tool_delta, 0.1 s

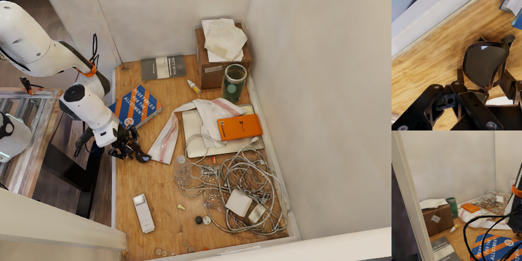R -244 932 378, 33 93 -17, 46 0 89, 49. Camera 946, 0 89 45, 100 0 0

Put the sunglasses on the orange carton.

R495500482500500500460
